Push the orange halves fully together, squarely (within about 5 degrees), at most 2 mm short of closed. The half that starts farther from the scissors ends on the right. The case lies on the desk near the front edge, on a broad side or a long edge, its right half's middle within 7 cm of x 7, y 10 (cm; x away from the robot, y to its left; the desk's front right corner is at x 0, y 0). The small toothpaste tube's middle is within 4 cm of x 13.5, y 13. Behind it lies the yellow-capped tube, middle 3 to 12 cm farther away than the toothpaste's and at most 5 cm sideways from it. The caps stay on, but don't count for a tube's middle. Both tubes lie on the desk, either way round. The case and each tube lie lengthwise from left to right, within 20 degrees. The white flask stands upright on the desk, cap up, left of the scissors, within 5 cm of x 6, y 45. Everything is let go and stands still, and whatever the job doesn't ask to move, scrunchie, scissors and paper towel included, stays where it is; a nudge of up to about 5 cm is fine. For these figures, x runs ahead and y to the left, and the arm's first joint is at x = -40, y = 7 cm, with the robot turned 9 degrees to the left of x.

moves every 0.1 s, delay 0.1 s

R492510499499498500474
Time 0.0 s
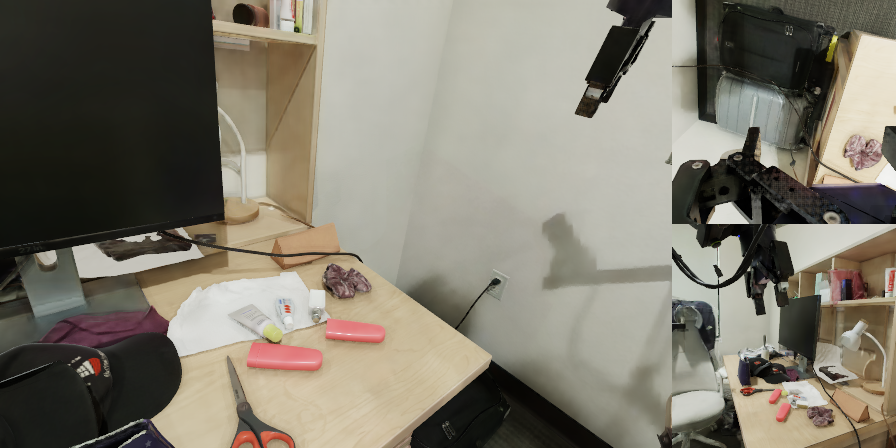C525 R588508377504597522433519429088e641446255

R483520498498495500474
R467537496497491500477
R454550496496488500487
R444561494495485500500
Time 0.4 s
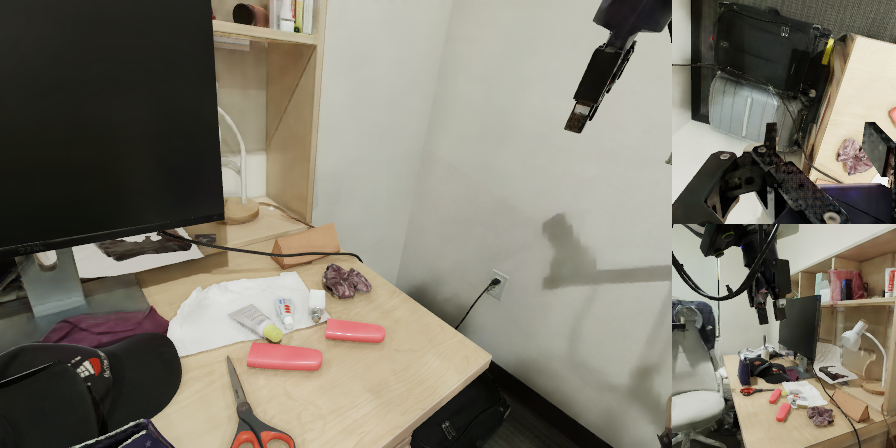C525 R584514376504598521436519425064e639445257

R439567494495483500500
R438569494495483500500
R438569495494483500500
R438569495494483500500
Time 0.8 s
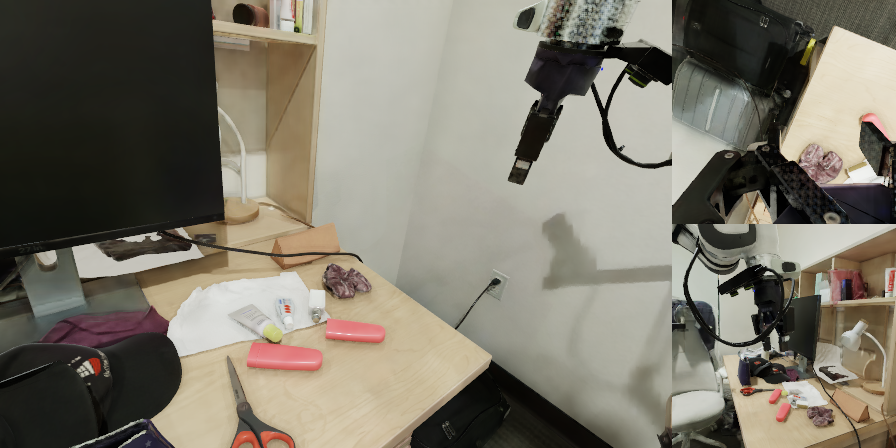C525 R567534373502599516449515416062e633443266

R438568496494482500500
R438569497494482500500
R437569497494483500500
R436568499494483500500
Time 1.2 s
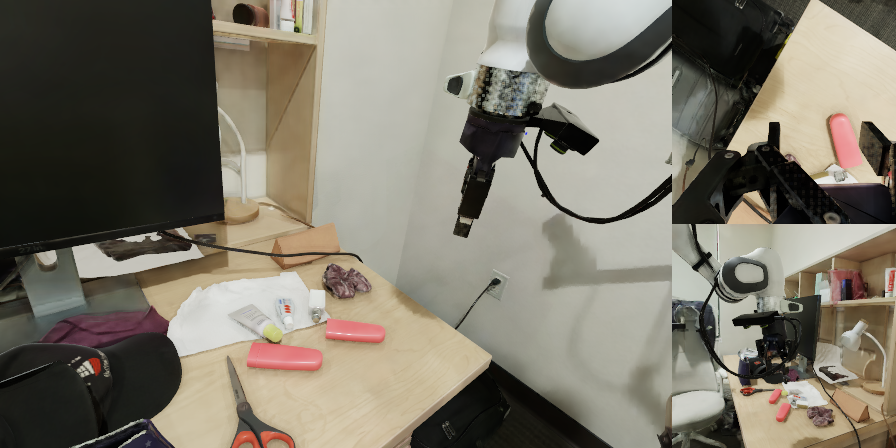C525 R549555370501599511464510407062e620443278

R434567501494483500500
R436565502494483500500
R438563503495484500500
R445555504495486500500
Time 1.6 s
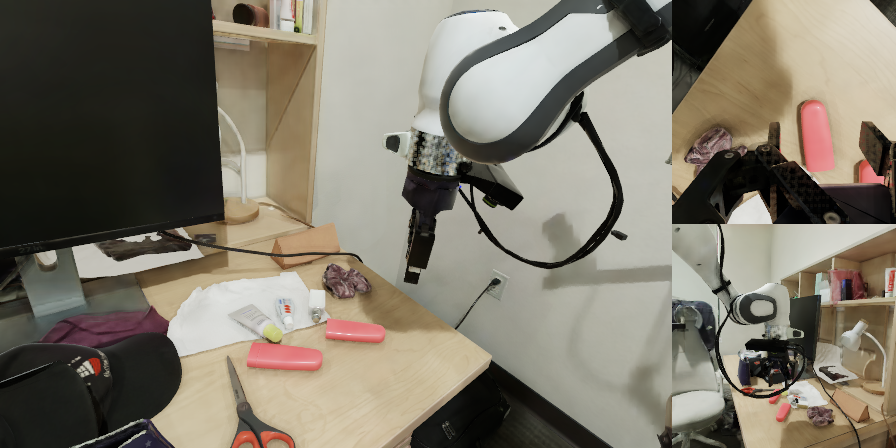C525 R532575367501600505480505402062e603448290

R450548504496488501500
R460536505497491501500
R467526505498493501500
R477514505499495501500
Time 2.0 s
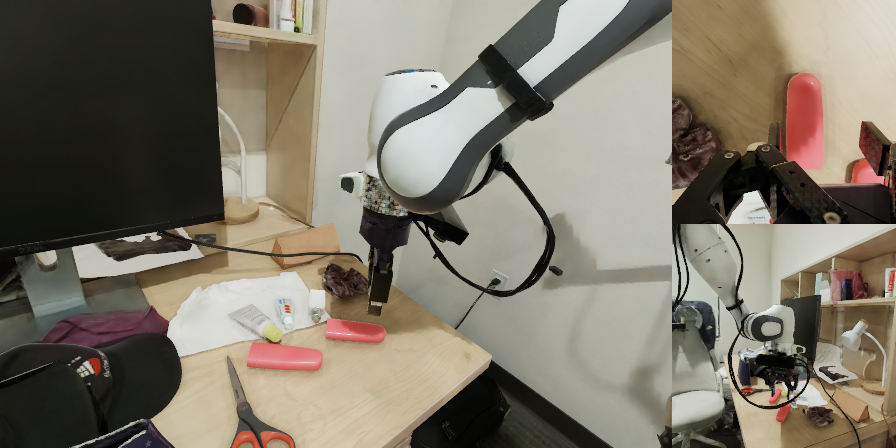C525 R520590366502600501491501400062e590455299

R484505505499497502500
R489500504499498502500
R492497503
R494497502
